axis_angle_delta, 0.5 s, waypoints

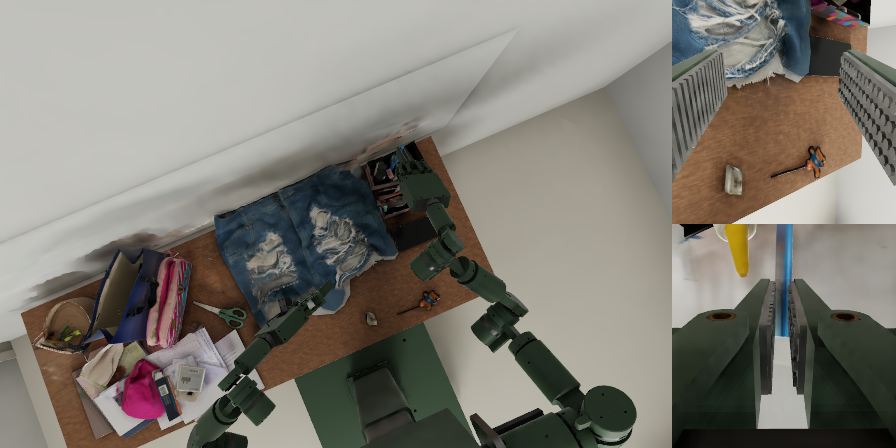R 700 -320 193, 76 -8 -65, 26 95 18, 6. L 457 20 204, 26 -68 -69, -1 -71 70, 55. Camera 484 -30 1458, 9 -4 -100, -40 -92 0

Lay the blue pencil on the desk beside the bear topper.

right position: 2.1 -2.3 13.7; rotation: -0.42 -0.69 -0.59 0.1; gripper: 0.1
left position: 0.0 0.0 0.0; gripper: 5.8
